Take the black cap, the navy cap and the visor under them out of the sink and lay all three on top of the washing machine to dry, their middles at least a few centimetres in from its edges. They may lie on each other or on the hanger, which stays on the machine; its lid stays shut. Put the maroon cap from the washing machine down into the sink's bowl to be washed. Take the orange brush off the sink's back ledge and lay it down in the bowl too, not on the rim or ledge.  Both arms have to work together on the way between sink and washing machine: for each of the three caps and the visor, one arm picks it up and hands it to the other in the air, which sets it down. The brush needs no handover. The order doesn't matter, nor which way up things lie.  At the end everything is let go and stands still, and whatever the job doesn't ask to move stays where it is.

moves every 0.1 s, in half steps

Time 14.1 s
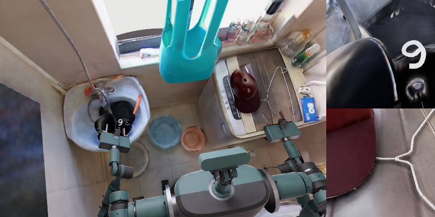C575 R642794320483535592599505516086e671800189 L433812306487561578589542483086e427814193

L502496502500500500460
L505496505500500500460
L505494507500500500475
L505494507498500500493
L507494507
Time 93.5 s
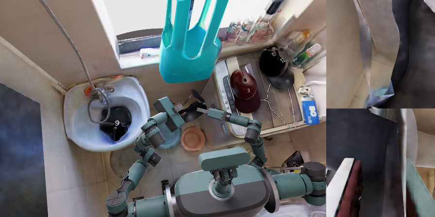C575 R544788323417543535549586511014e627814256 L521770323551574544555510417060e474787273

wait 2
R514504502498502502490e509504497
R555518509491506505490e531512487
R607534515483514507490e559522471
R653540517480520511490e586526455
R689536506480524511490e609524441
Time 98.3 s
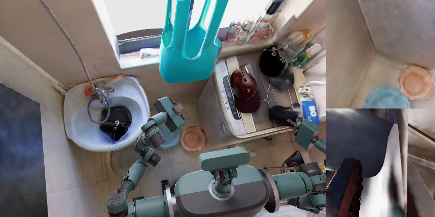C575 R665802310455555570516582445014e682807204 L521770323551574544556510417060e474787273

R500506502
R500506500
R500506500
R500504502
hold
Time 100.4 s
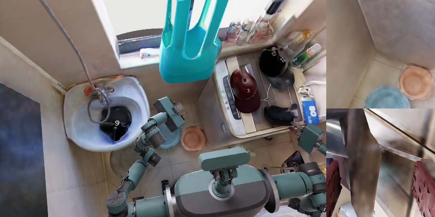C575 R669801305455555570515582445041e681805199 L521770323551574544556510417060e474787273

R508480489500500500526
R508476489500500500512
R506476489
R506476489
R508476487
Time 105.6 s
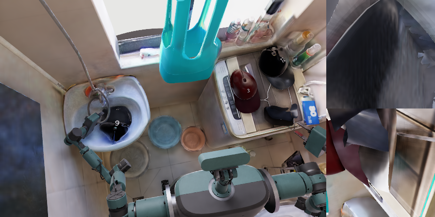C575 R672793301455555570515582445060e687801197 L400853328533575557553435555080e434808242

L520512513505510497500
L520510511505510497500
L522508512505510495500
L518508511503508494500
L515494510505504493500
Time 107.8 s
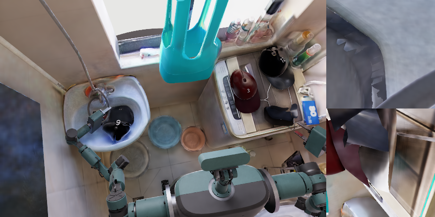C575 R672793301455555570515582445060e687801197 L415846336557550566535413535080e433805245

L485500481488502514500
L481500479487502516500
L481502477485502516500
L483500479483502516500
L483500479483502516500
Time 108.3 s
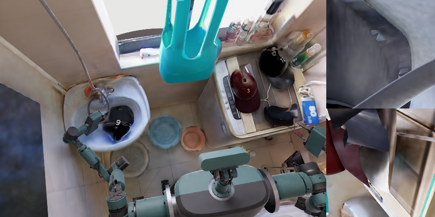C575 R672793301455555570515582445060e687801197 L410845330550566557548425546080e432806244

L481500479485504516500
L481500479485502516500
L481500479485502516500
L483504479486502514500
L483506479488502514500
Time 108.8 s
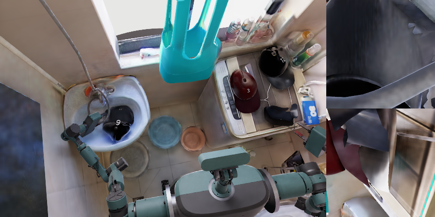C575 R672793301455555570515582445060e687801197 L406846324540579545558439554080e430805244

L485508481488502512500
L492506489493502507500
L499510496
L500516498
L500516498
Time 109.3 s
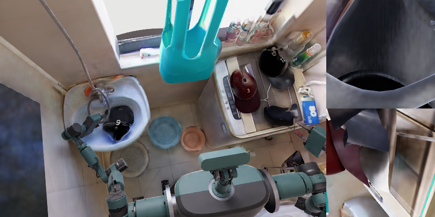C575 R672793301455555570515582445060e687801197 L404848322537583542562445556080e430806243

L500516498
L500514498
L500512498
L500512498
L500510498
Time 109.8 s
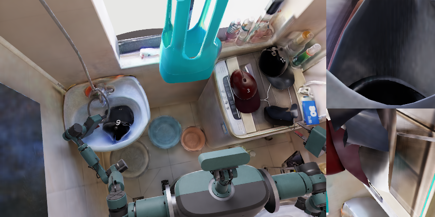C575 R672793301455555570515582445060e687801197 L404852322537583541562445556080e430806242

L502508498
L502508498
L500508498
L500508498
L500506500
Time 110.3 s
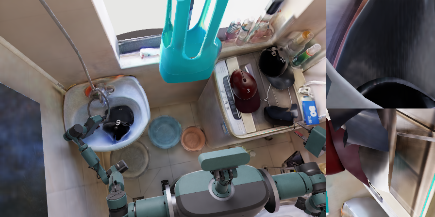C575 R672793301455555570515582445060e687801197 L404854321536583541562445556080e430807241

L500506500
L500506498
L500506498
L500506500
L502504500
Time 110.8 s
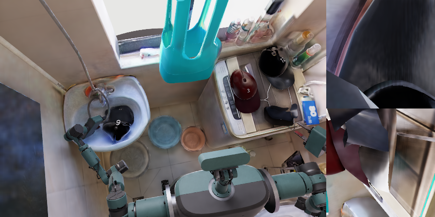C575 R672793301455555570515582445060e687801197 L404855321537583541562445556080e430807241

L502504500
L500506498
L500506498
L500506500
L500504500
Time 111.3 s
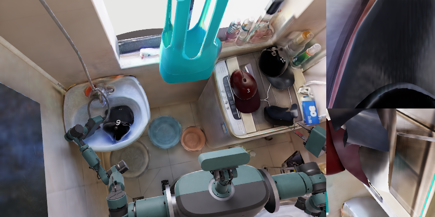C575 R672793301455555570515582445060e687801197 L404857321537583541562445556080e430807241

hold
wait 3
L505502505500500498500
L509504509503500496500
L509506509505500497500
L509504508
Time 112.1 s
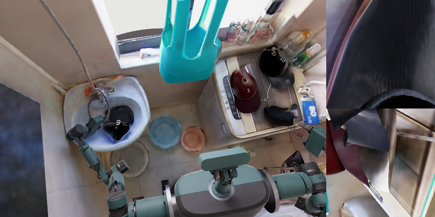C575 R672793301455555570515582445060e687801197 L405858322538582543561443555080e431807241

L509504508503500496500
L507502507
L505502507503500496500
L505502507505500497500
L505500505
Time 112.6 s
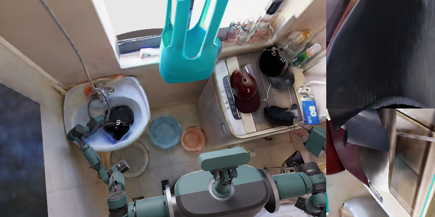C575 R672793301455555570515582445060e687801197 L407859324540580545560440553080e431807241

L505502505502498498500
L505502505
L506500503
L504500503502500498500
L503500505
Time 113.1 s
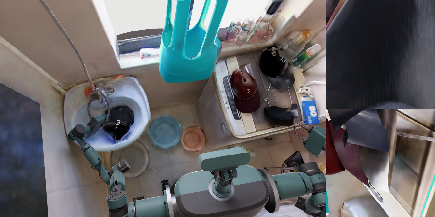C575 R672793301455555570515582445060e687801197 L408859325541579547559438553080e433807241

L503500505502500498500
L503500505
L503500505502500498500
L506502503
L506502503503500496500
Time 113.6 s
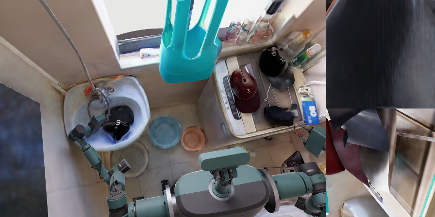C575 R672793301455555570515582445060e687801197 L409859326542577548558436551080e433808241

L503500505
L503500505
L503498505
L502500502
L500500500
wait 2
L503494505507500493500
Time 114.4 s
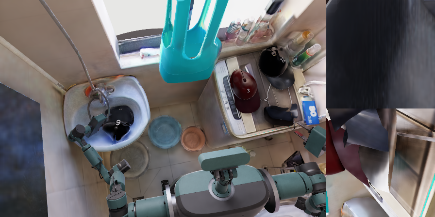C575 R672793301455555570515582445060e687801197 L410859327544575549556434550080e433807242

L507488507512500486500
L507484509512500486500
L506482511512498486500
L508480511512498488500
L510480512512500490500
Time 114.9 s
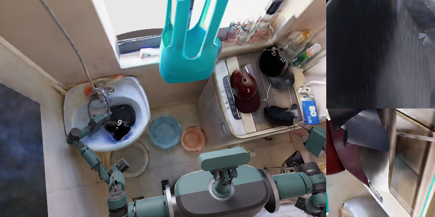C575 R672793301455555570515582445060e687801197 L413855329552564557548423543080e432807242

L512482514509500491500
L512480514509500491500
L512482514510500489500
L512482516508498489500
L514482516508498491500
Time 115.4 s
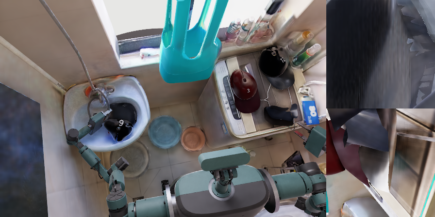C575 R672793301455555570515582445060e687801197 L415850333556554563541416536080e433806243

L514484516508498491500
L512484516506498491500
L512484516505498493500
L509490509
L504496503
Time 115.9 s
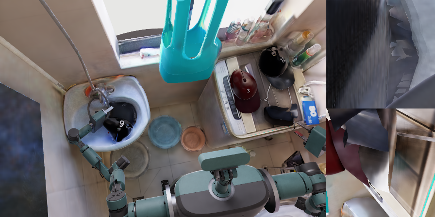C575 R672793301455555570515582445060e687801197 L418847337559547566535412532080e434806245

hold
hold
L502500502500504498500
L501500504501508496500
L501498506501510496500
L501496506501510496500
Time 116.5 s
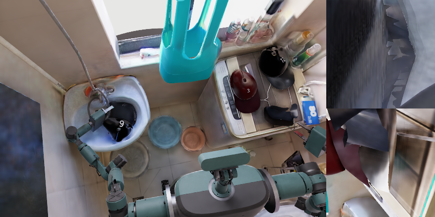C575 R672793301455555570515582445060e687801197 L419847338563545563534411530080e430803247

L501496506501510496500
L499498504500508498500
L500498502500504498460
L500500500500502498460
L500500500500500500460
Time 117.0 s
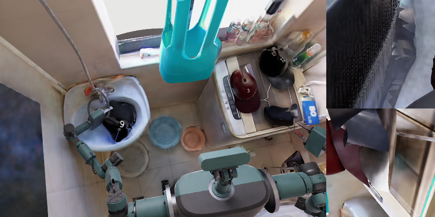C575 R672793301455555570515582445060e687801197 L418846338566544560533410529048e426800249

L500500500502500500460
L502500500502502500460
L502500500500502500460
L500500500500500500460
L502500498500500500461
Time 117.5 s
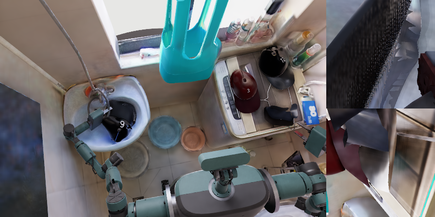C575 R672793301455555570515582445060e687801197 L418846339566544561534410529034e426800249

L504500499500502500464
L502500500500502498468
L502500500500502498469
L502500498500500500469
hold
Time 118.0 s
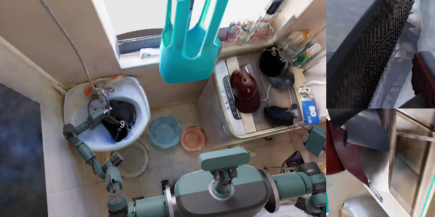C575 R672793301455555570515582445060e687801197 L418846339566544561535410528031e426800249

L504502499
hold
hold
L503492496
L503482492
